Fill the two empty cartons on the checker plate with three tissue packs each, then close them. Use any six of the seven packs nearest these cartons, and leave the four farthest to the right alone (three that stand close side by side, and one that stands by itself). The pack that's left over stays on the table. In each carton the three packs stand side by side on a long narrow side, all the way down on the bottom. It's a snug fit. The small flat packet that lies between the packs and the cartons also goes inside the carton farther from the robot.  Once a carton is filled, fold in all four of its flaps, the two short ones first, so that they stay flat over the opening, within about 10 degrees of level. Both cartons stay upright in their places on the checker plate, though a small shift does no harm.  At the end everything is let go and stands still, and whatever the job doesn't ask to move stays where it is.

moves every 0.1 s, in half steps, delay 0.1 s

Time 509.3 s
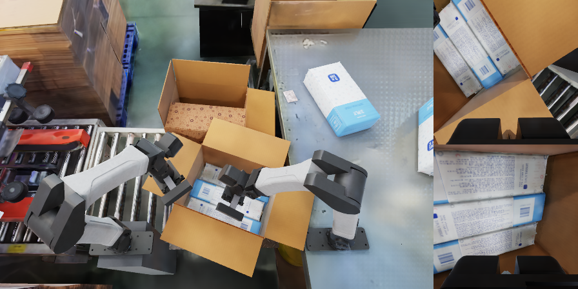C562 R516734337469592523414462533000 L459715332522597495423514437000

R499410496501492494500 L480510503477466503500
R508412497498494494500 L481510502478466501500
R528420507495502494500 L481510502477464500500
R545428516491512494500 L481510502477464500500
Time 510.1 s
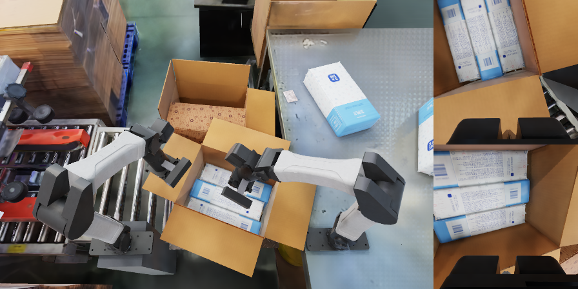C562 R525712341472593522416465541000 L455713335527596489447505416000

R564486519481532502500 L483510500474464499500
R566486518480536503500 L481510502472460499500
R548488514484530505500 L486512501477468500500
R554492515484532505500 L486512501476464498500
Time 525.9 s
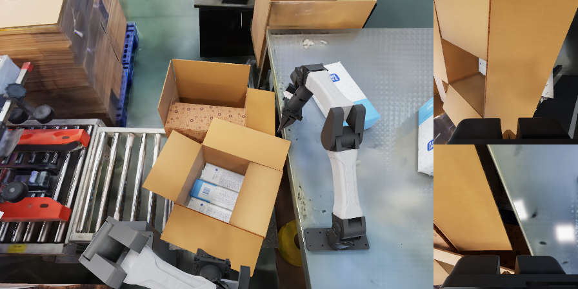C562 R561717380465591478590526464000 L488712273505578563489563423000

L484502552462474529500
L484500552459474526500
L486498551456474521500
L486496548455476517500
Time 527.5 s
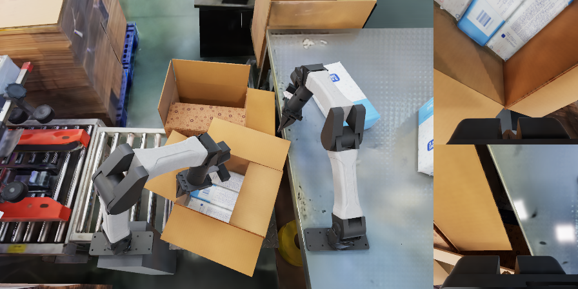C562 R561717380465591478590526464000 L468712315477595480545492411000

L484484545471476459500
L484482545475476457500
L482482546479476453500
L482480549484476452500
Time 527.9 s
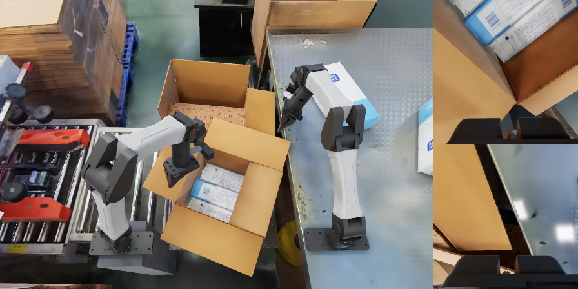C562 R561717380465591478590526464000 L461711324500593464559471425000

L480480550488476451500
L479480551493476450500
L474480552497476450500
L473482553501474449500
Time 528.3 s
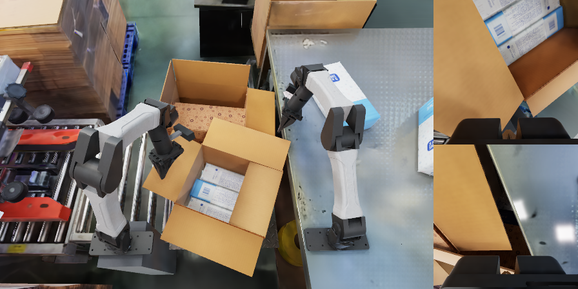C562 R561717380465591478590526464000 L454710330522589461564457436000

L471480555507474450500
L469480556511474452500
L465482557515474454500
L461484557518474454500
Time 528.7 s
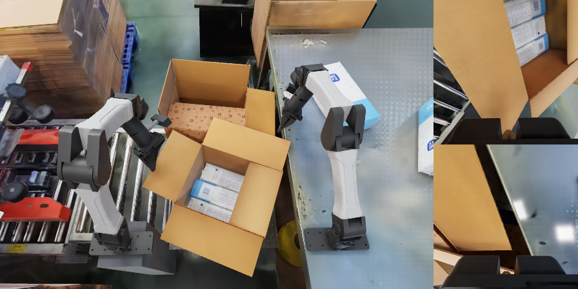C562 R561717380465591478590526464000 L445708337546583468564444448000

L455500557522474456500
L451514557524474459500
L469514546523484470500
L497540532518496481500
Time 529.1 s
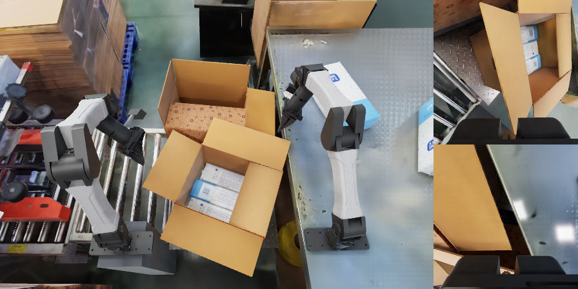C562 R561717380465591478590526464000 L434709344566574484562435457000

L519562521516506491500
L525560516512508493500
L539554515512506496500
L552544516516504498500
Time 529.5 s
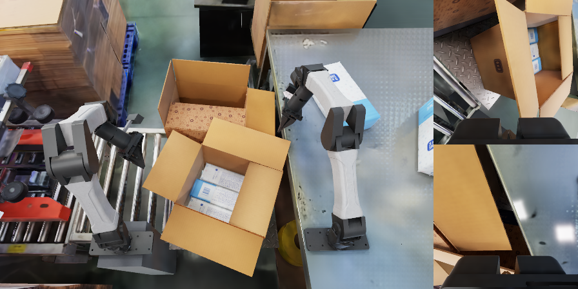C562 R561717380465591478590526464000 L436716342567572482560433456000

L564534509515502496500
L569522508515498494500
L549506521518494494500
L528494534521492494500
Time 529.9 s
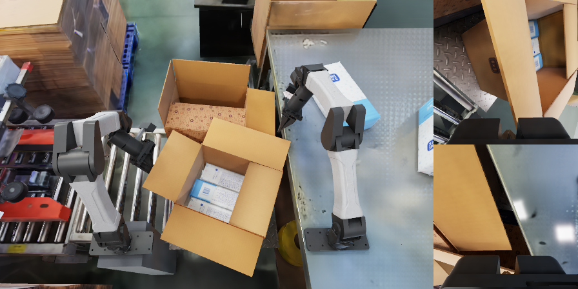C562 R561717380465591478590526464000 L443723338566572478559433455000

L531470534520492493500
L539454528518494491500
L545438523518496491500
L550426520517496490500
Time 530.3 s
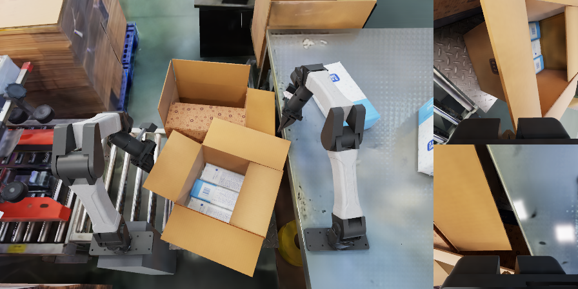C562 R561717380465591478590526464000 L445722338565573480561434455000

L555420513516496491500
L560414507511496494500
L577406499511498502500
L592402493512498509500
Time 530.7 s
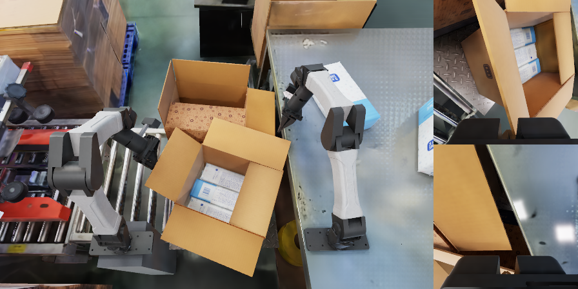C562 R561717380465591478590526464000 L451712337563576483562438452000

L599416488512496513500
L595434486511494514500
L574454494509490516500
L571468501512486519500
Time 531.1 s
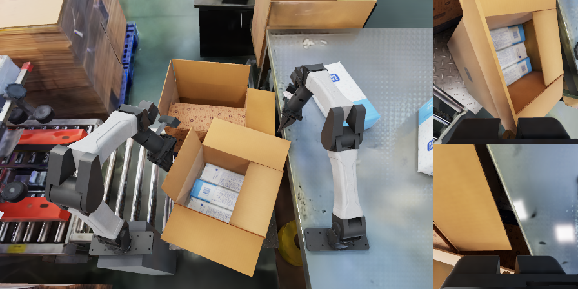C562 R561717380465591478590526464000 L465703331557580481563442449000

L578476504516486518500
L578480506516488515500
L580490510518488514500
L578498514520486513500
